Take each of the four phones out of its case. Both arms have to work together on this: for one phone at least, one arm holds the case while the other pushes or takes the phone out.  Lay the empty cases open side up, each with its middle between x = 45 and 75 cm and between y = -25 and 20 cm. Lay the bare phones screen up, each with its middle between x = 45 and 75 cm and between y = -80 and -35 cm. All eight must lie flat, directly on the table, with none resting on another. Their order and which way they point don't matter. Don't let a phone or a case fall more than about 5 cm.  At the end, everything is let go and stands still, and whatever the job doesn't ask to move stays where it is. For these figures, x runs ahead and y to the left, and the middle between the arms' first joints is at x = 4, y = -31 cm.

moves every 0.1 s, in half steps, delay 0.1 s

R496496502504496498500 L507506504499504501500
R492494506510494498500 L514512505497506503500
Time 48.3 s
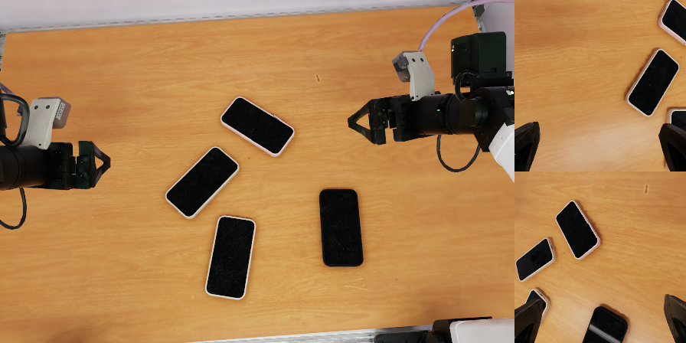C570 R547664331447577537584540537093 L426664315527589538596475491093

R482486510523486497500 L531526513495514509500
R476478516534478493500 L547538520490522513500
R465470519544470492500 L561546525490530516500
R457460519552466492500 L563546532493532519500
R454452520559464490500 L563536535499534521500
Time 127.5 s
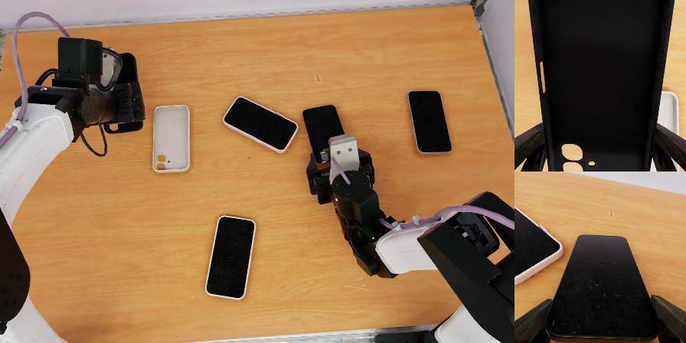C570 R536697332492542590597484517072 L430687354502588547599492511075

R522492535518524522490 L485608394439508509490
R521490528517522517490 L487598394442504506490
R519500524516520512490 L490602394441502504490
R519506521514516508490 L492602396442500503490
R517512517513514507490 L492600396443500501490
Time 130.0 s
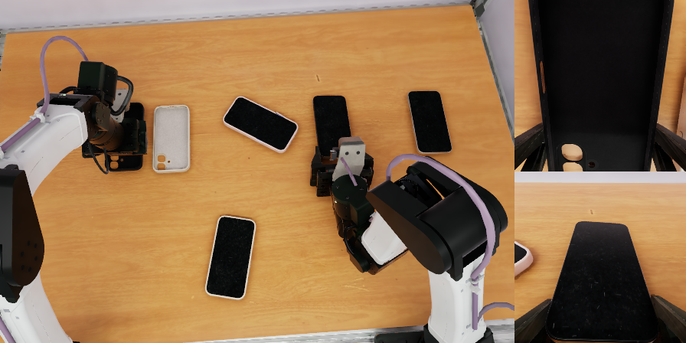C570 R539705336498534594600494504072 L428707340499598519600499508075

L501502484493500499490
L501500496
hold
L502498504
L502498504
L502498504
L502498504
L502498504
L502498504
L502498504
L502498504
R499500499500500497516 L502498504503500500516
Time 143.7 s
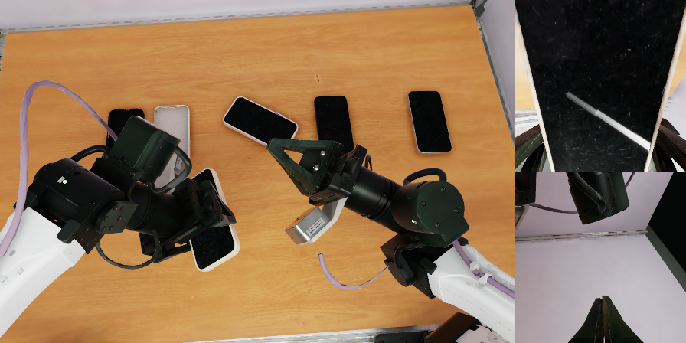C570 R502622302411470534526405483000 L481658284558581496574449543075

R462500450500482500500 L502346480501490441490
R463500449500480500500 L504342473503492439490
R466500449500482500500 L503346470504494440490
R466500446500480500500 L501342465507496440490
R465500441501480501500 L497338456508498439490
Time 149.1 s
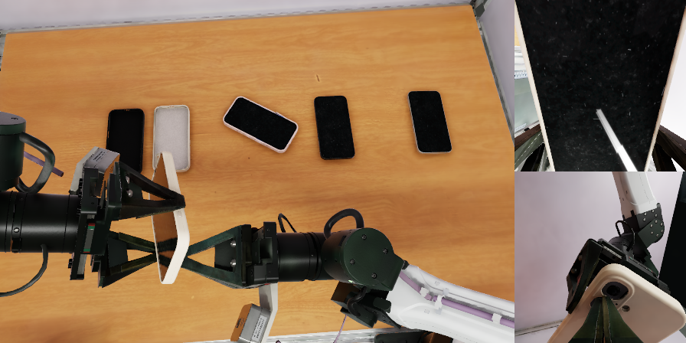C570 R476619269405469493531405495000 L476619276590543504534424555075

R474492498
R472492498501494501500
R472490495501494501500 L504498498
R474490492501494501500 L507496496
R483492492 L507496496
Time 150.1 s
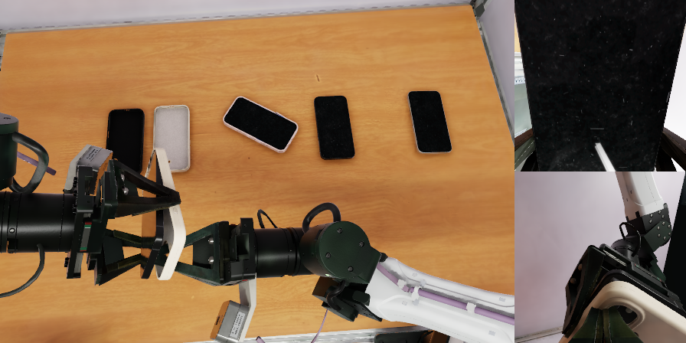C570 R470618269405469491532405495000 L474619277589545508534423554075

R481490491 L511500494494506494490
R483492492 L513502493493506493490
R484492490 L514502494493506493490
R483492492 L514502494493506493490
R484492490 L514502494493506493490
R484492490 L514502494493508493490
R484492490 L514502494493508493490
R484492490 L514502494493508493490
R484492490 L514502494493508493490
R484492490 L514502494491508492490
R486492492 L514502494491508492490
R484492490 L514502494493508493490
R494494492 L514502494493508493490
R504496493500498500500 L514502494491508492490
R527502495499502499500 L514502494491508492490
R551508496499506499500 L514502494491508492490
R571516498499510499500 L514502494491506492490
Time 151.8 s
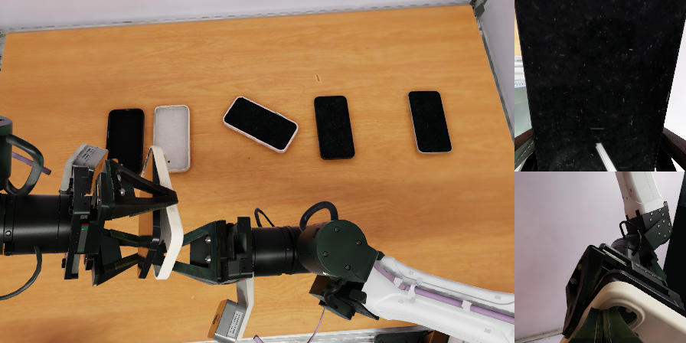C570 R471618268405469490532405495000 L475619277589544507535422552075

R579522504499512499500 L506504500493502496490
R564522511497514497500 L499510507
R546522513496512496500 L497512511500494503490
R536530520490518493540 L502524524504488504490
R533538529484524490540 L505536535507482507490
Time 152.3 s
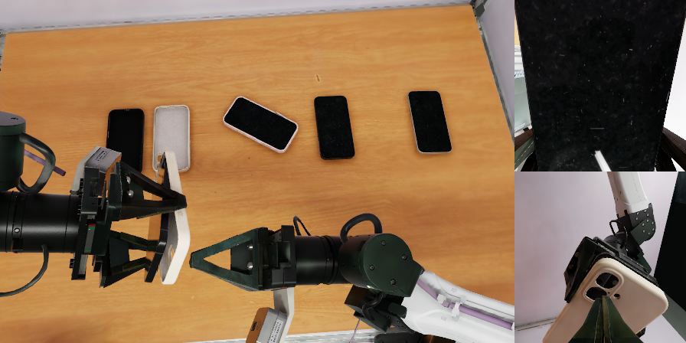C570 R482619268405468496532405494009 L477620277591542504533423555075

R538552544478536488540 L510548551516474510490
R544558555473544488540 L510550565526466513490
R547566567471550487540 L510550579533458515490
R547572572469552487533 L509544592537454513490
R546574574466554487513 L507542603540450513490
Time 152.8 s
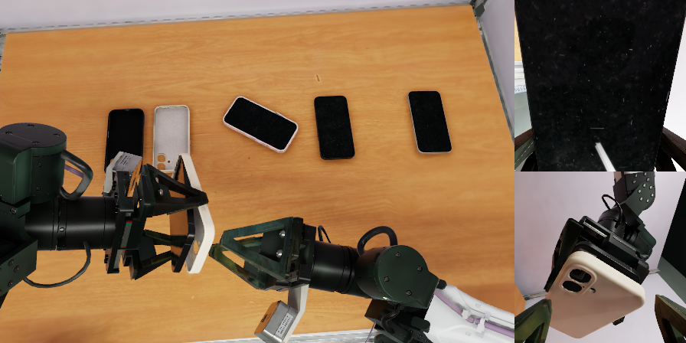C570 R489626275405475520525403498085 L482633282588546512532424556075

R546576577464554488507 L506536610541448512490
R544576575464552488500 L506530613544446512490
R543574574466552490500 L504524614546446510490
R541574573464550491500 L503524619547446509490
R540574574466552492500 L502526623547444509490
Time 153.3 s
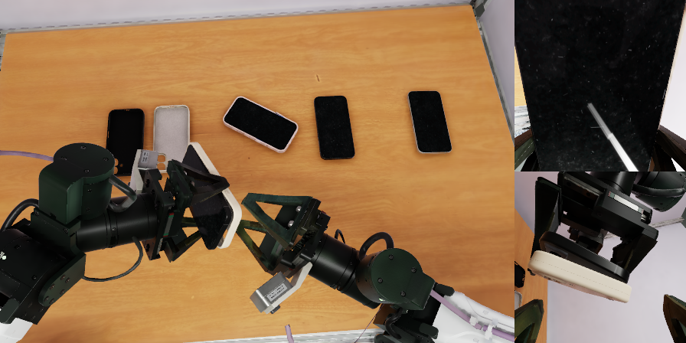C570 R495637288415488551519402508091 L486646293581550531529420552075

R536580573464550491500 L499524626547442509490
R531578569466548492500 L497514622545444507490
R527556550473538496500 L491490605544452503490
R522538543479534502500 L488476599542454502490
R518520536485528505500 L485470591541456500490
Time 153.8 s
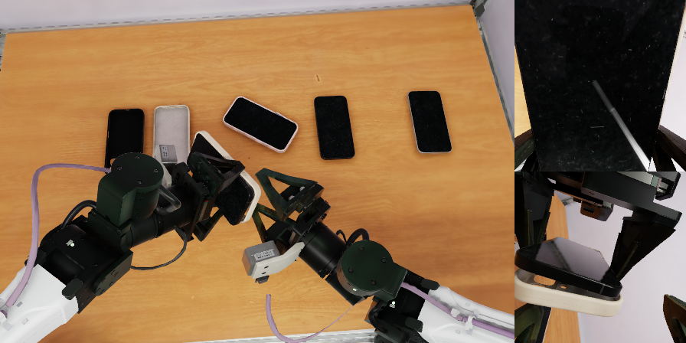C570 R500651299431505572514403520091 L489659304571552548528417548075

R512514534486526506500 L488470585540458499490
R509510528486522506500 L485476577535460501490
R508506521489518506500 L479472568533464501490
R506500517492514509500 L478466564531466499490
R502496513493512510500 L476464563531466499490
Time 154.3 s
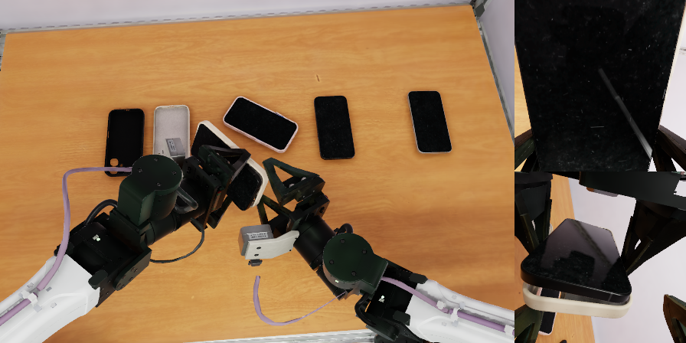C570 R502655304441512580514404524091 L492662310566549557526414544075

R500498511493510510500 L476468560530466501490
R497498511493510510500 L477470559530466501490
R496498510493508510500 L477470559530466501490
R493492507495504511500 L475466556528468499490
R492486503496502513500 L473460552527470498490
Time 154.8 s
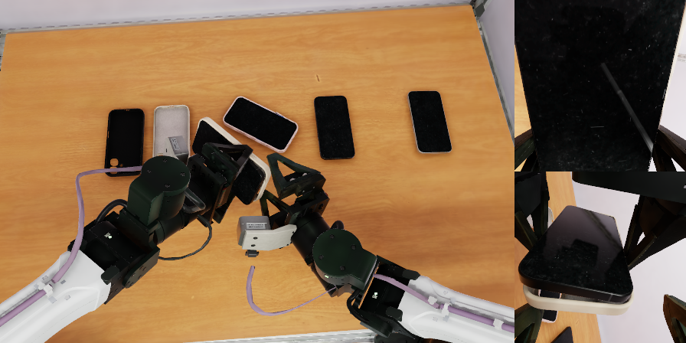C570 R504658306449516584513404526091 L492665313564548561525413542075

R490480499498498514500 L471456547527472498490
R489478497499498516500 L471454547527472498490
R490480496499496516500 L471456545525472499490
R490480496499496516500 L471456545524472498490
R489480495500496514500 L473458543523472499490
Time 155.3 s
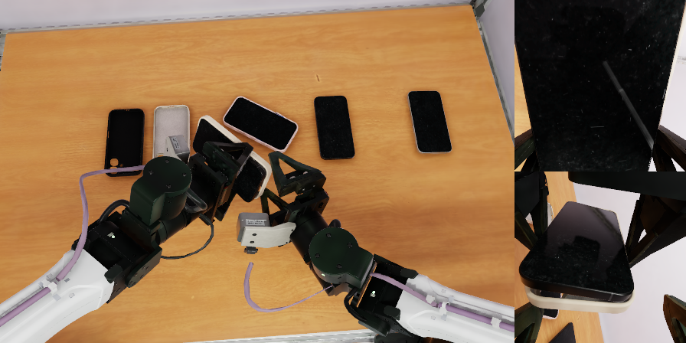C570 R503658307449516585515405527091 L492663314562545564524411540075

R491484497500496511500 L474466536520476500490
R496490499500498506500 L478474529516480501490
R500494500 L481482520510484501490
L485490513506490503490
L490496507503494503490
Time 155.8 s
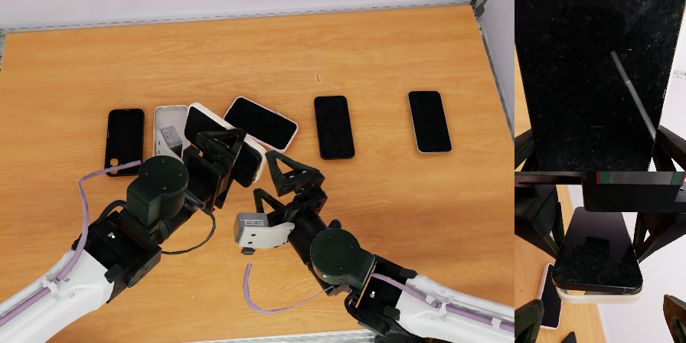C570 R502656306447514584520406528091 L490660319557540572520408535075

R504500501 L494498503
R504500501
hold
R504502501
R503504503
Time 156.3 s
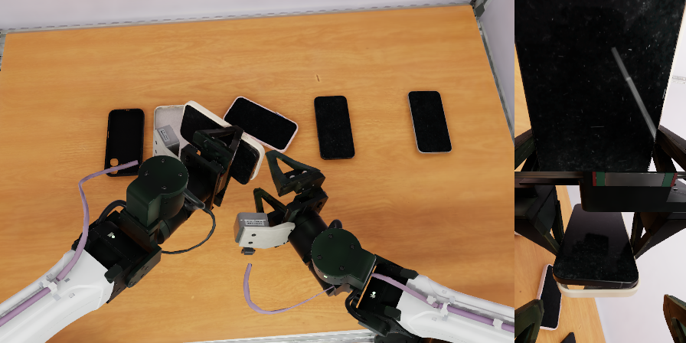C570 R502655306447513584520406527091 L489660319555540573520408534075

R501506501
R501506501
R501504501
R501504501 L501498499
hold
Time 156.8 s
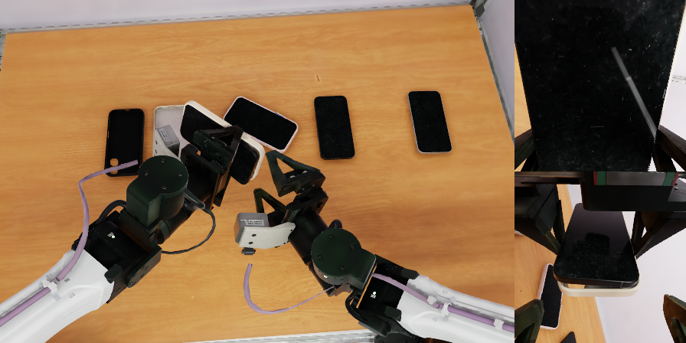C570 R502656306447514584519406528091 L489660319555540573520408534075

hold
L503498497
R496500504 L503498497
R492500506
R479502510
R469506515
R473510513
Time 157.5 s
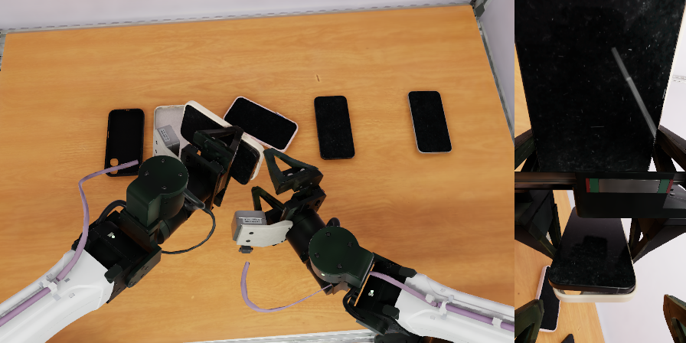C570 R500655307447514584519406528091 L489660319555540573520408534075

R476506513
R482500510503498503500
R479498510
R479496510 L500496500
R482496508 L500496500
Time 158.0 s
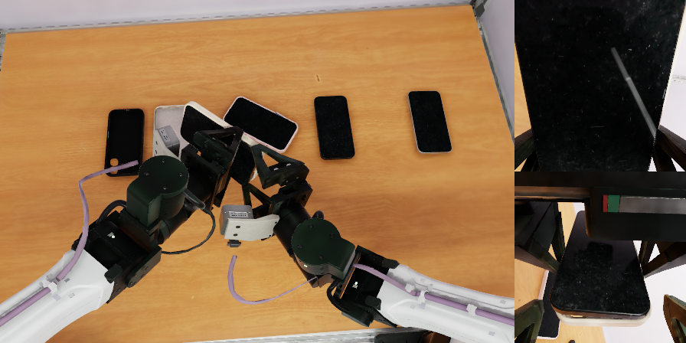C570 R496657309447515584518406528091 L489660319555540573521408535075

R482494508 L500496500
R482496508 L499496501
R482498508
R485500505
R490500502
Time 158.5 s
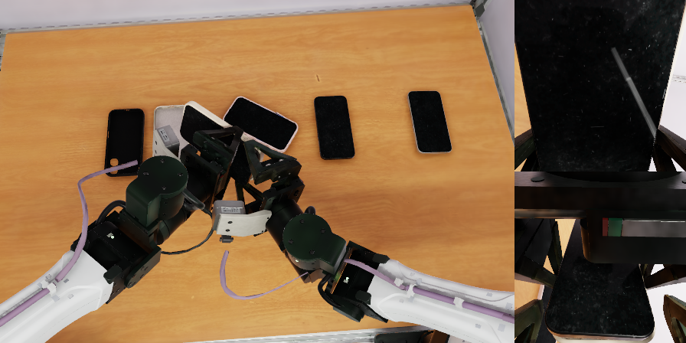C570 R494656310447514584519406528091 L489660319555540573520408534075

R493500502
R494498503
R493500502
R494500500
R496500502
hold
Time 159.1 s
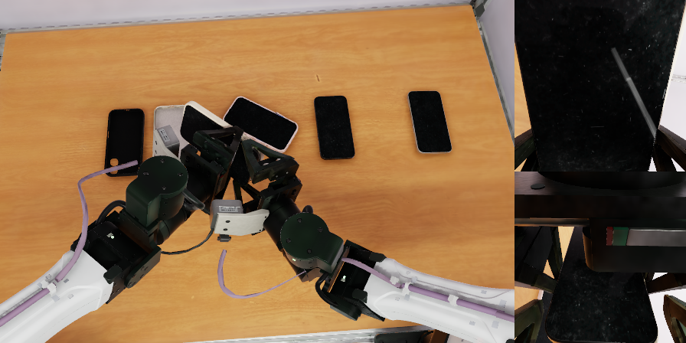C570 R493656311447514583519406528091 L489660319555540573520408534075

hold
hold
hold
hold
hold
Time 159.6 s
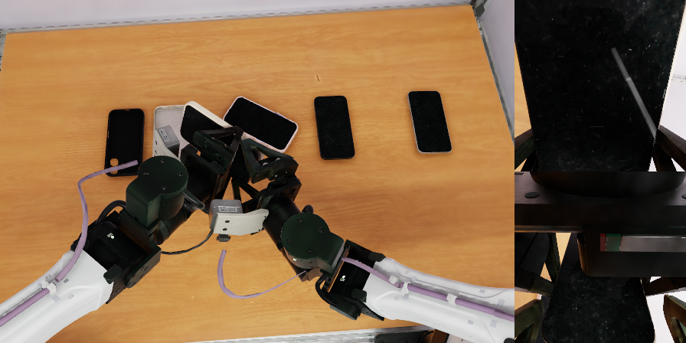C570 R493656311446513583520406527091 L489659319555540573520408534075

R500502497
R497502494
R497502494
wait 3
R500500497500500500468
R500500497500500500468
R500502497500500500479
R500500497500500500489
R500500497500500500489
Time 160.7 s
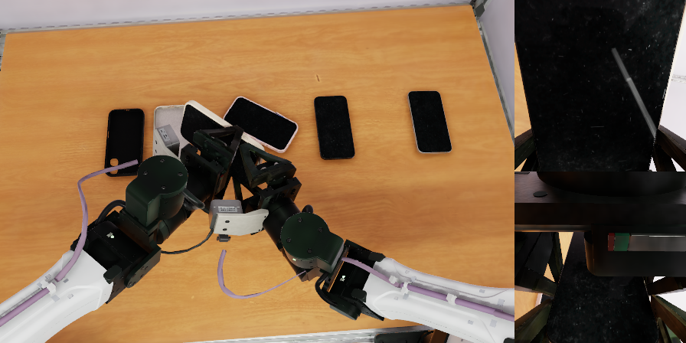C570 R493656311446513583519406527072 L489659319556539573520408534075

R501500499500500500489
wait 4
R500500497 L499502501
L499502504
R503498494 L497504509
R504498490 L495506514
R508498486 L486506523
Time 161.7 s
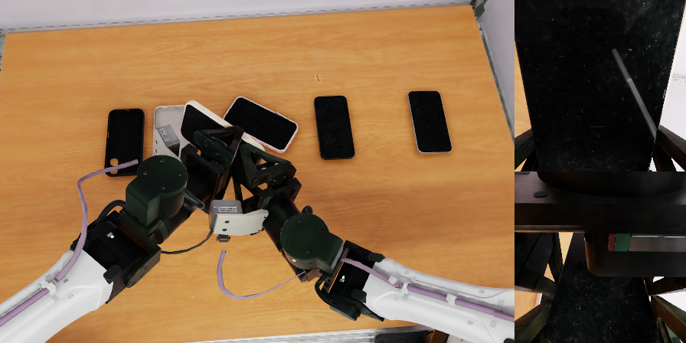C570 R493656311447513584519406527072 L489659319556539572520408534075

R511496483 L480508533
R518496476 L467510546
R523498470 L452512559500492503490
R530502465 L435516571502488504490
R533504465 L428518573502490504490
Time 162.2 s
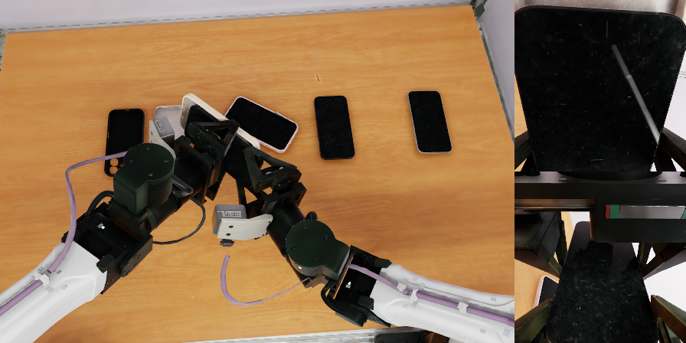C570 R495654308447512584520406526072 L486658323559539570519408534075

R537506464 L424520574500492506490
R539508465 L423520573500494506490
R542508465 L423522570499496504490
R543510466 L422524567
R540498475499502504490 L432548554490502507490
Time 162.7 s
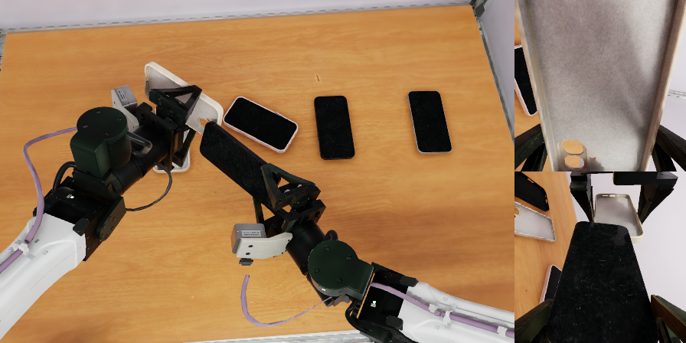C570 R502660300446519582512405530072 L469650339554531578516405526075

R539464488503506517490 L443584540478506512490
R534448516502514532490 L446608534469506523490
R533448537498520542490 L444614530464506532490
R537462563491528550490 L440624523460504545490
R542474581486534556490 L438638516453504552490
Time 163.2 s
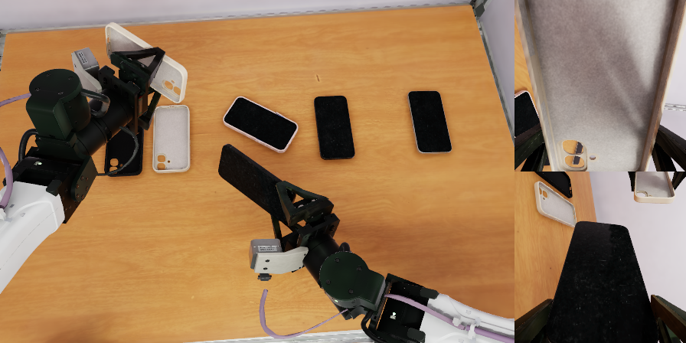C570 R509664300450524583513407535072 L457648351550532581525406521075

R526470563491526550490 L456642497452504542490
R505456538500514547490 L473642482453504529490
R505448538501514551490 L463648478450504532490
R514452555500520558490 L446648484449502542490
R514452555503520552490 L449638487451500537490
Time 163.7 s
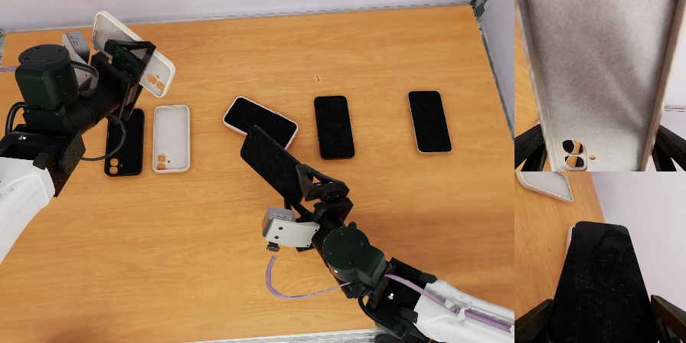C570 R515669307458529586526414543072 L450652354544545578544414525075

R527458564501526554490 L439642483449502542490
R512446545508516549490 L458638469451502531490
R517446552507518556490 L447642472447504538490
R511442544511514549490 L458636466450502530490
R524452556507520554490 L445640467444506535490
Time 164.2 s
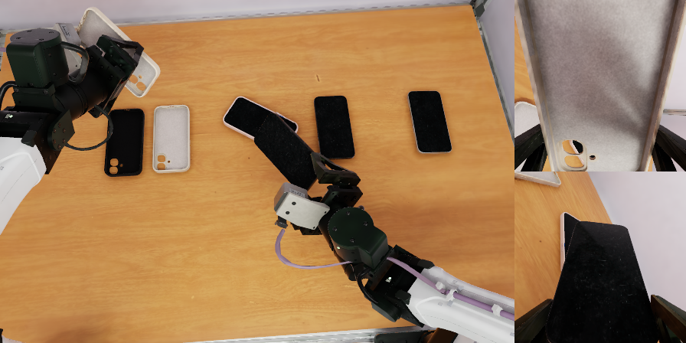C570 R521674315466533588541421545072 L442657357534557574561426529075

R533458561506524555490 L434644462442508541490
R523454552510520551490 L445638459444508533490
R531456554508524552490 L439644451441510535490
R517444541514516546490 L460636443445508525490
R524448550514520552490 L452638443443512531490
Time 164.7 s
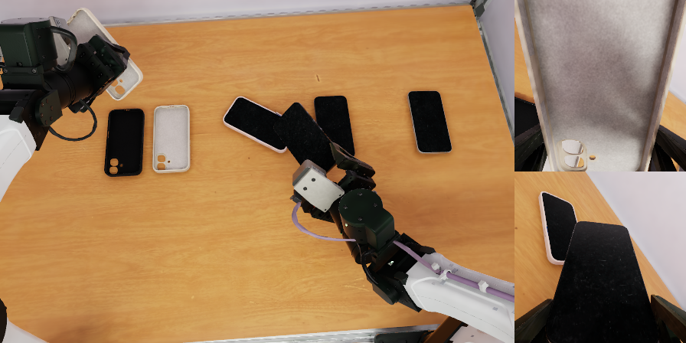C570 R528680321473536589556431545072 L433662359525570567575442532075

R537456557513524553490 L440642438437514534490
R531454552514522549490 L449632440440512528490
R538460553514524549490 L442638434437514531490
R519444541519516543490 L463628429441510521490
R528450546518518548490 L456632422438516524490
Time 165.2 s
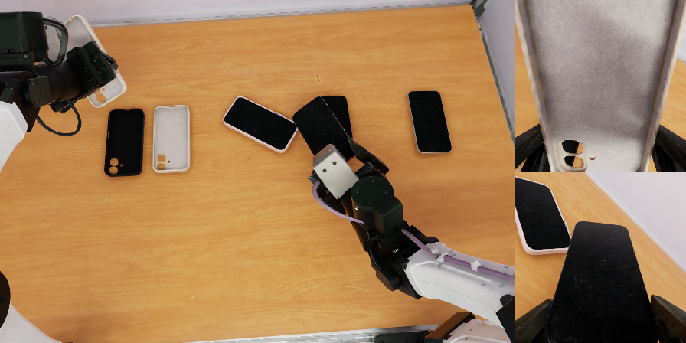C570 R536685326480539590570442541072 L424669358516580558586460532075

R518442539521514542490 L466622426442510517490
R535452547520520546490 L454628421438516521490
R522448540522516538490 L466618423444510516490
R535456544519520543490 L455626416437516520490
R522446538522514538490 L468616417441512513490
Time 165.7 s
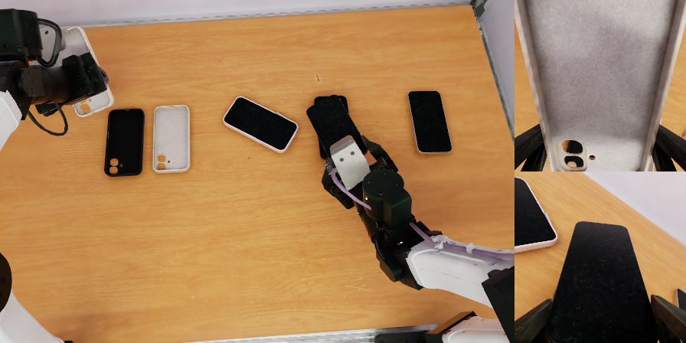C570 R543689329485541590580452536072 L417674356509587549593474528075

R537452546522520543490 L458622413437518517490
R525444540526516536490 L471614414441512513490
R538454544524520542490 L461620405434518514490
R525448538525516535490 L474610409439512509490
R538452541525520540490 L464616402434518512490
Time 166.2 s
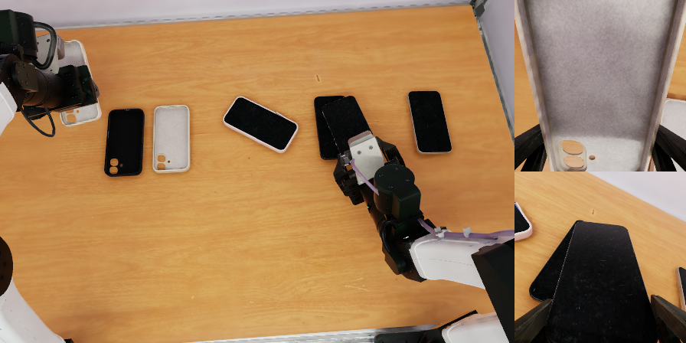C570 R549693331489544589589464528072 L410680354503592538597488520075

R525446538526516533490 L474608403439512509490
R539454540526520539490 L472616399435516507490
R552462541524524542490 L469622393431518506490
R543456539528520537490 L478612399436514503490
R548462537526522536490 L486620398436510500490
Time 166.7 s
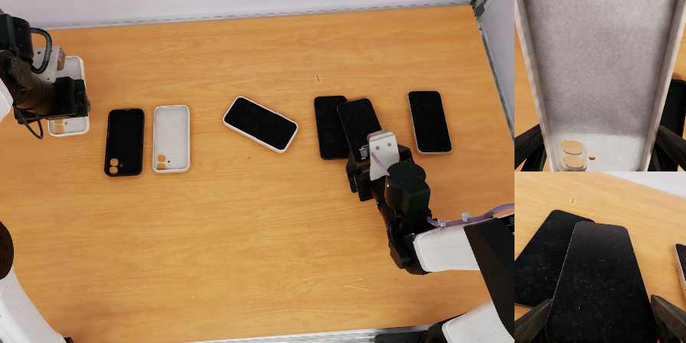C570 R558699333495546589596477517072 L403687350499597526599498512075

R543464536526522536490 L496620397436508497490
R529458533528516532490 L503608404443504496490
R519448532530512526490 L505596408446502496490
R515462528527510521490 L508594408448498494490
R515476525527508518490 L509598406446496493490
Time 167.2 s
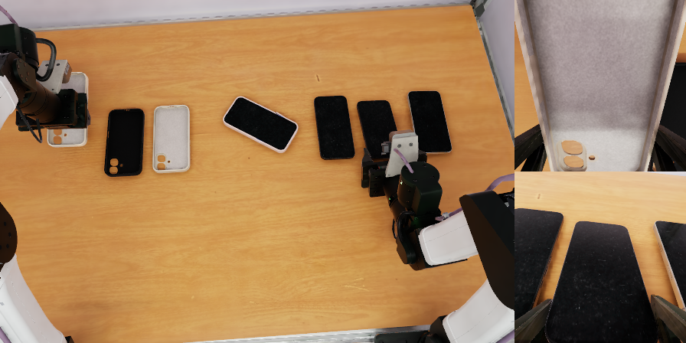C570 R563702334499545589599487508072 L402694348498598519600501507075

R513480524526506516490 L509602406446496493490
R512486520522506512490 L509596406446496493490
R510490515517504511490 L509584406450496494490
R507494513514504511490 L509572409453496494490
R509498511513504510490 L508570411453496494490
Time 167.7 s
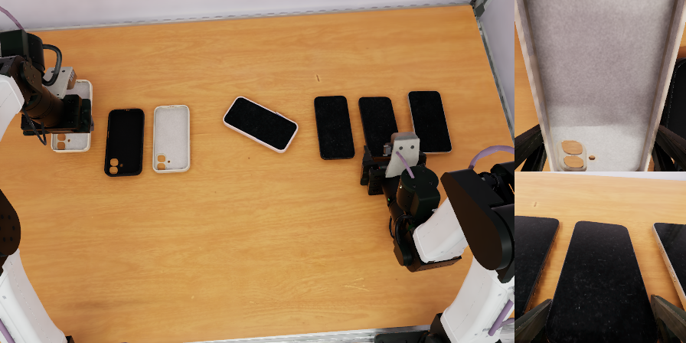C570 R564704336499538592599489506072 L402699347499599514600500507075

R507500510509504508490 L509572409453496494490
R509502508507504507490 L509572409453496494490
R509506508504504507490 L509570409453496494490
R509510508504504507490 L509570409453496494490
R509508505503504508490 L509570409455496493490
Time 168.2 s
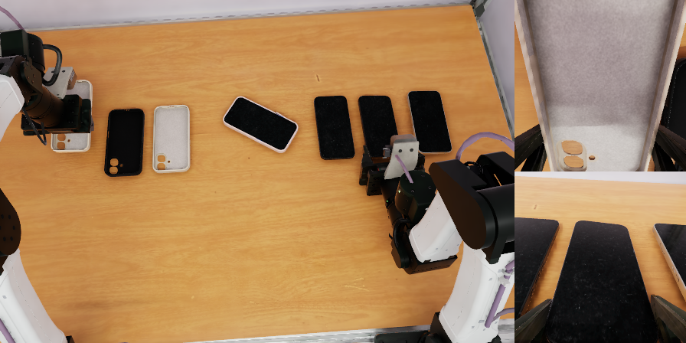C570 R563705337498535594599490505072 L402700347498599513600501507075

R510506504502504507490 L509564412456496494490
R511506503 L508546422463496495490
R511506503 L508524436472496495490
R509506503 L506508456482498496490
R509506503 L505500472489498497490
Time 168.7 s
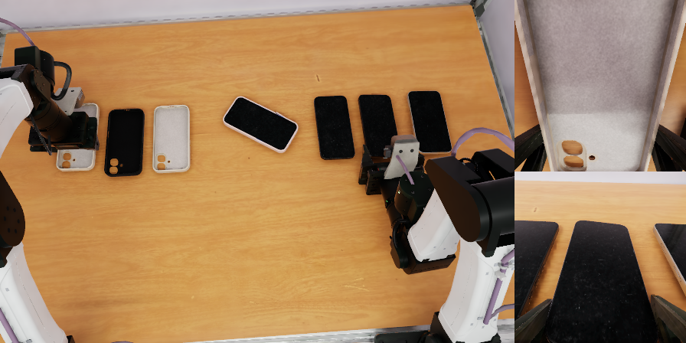C570 R563705337498534594600492505072 L403708339500600498600500507075

R509506503 L504500482493498499490
R507504501 L504498484493498499490
R506504500 L504498484493498499490
R504504498 L502498486493498499490
R501504499 L502498486
